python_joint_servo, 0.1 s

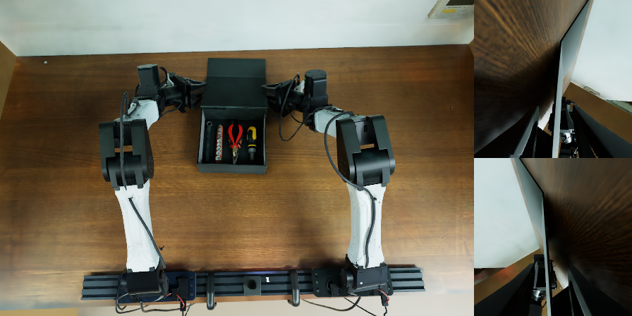R joints 7 141 87 21 -42 90, 569 -63 40, 54 74 -40, -53 -7 -84, 35. L joints 2 147 103 0 56 -73, 585 140 41, 44 -81 -40, 52 -14 84, 38. Camera 23 35 914, 35 0 -94, -3 -100 -1
right.servo_j([0.130, 2.469, 1.524, 0.369, -0.727, 1.567])
right.gripper.move(0.035)
left.servo_j([0.043, 2.572, 1.797, 0.001, 0.972, -1.281])
left.gripper.move(0.038)

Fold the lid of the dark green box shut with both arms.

right.servo_j([0.128, 2.462, 1.535, 0.345, -0.743, 1.552])
right.gripper.move(0.030)
left.servo_j([0.038, 2.568, 1.782, 0.017, 0.981, -1.286])
left.gripper.move(0.033)
